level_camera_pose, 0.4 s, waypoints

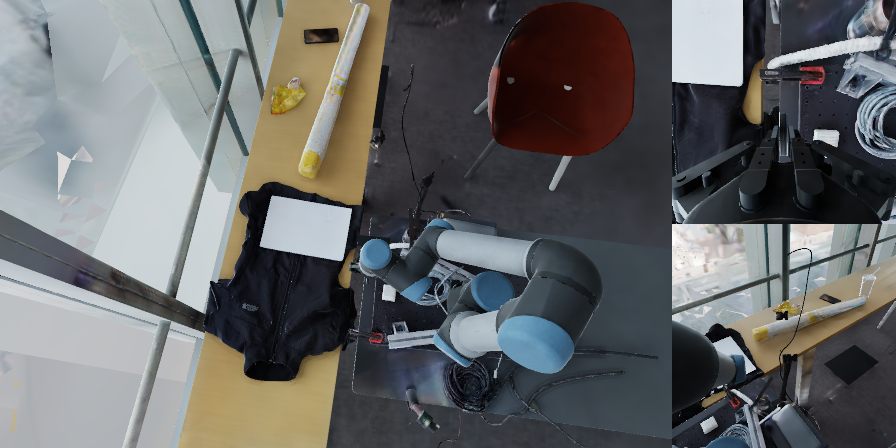R 103 1353 322, 1 100 7, 100 0 -10, 10. Camera 1513, 0 94 34, 100 0 0
R526838331501600507600500490010

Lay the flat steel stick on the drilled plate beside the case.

R539843307501600506599500484000
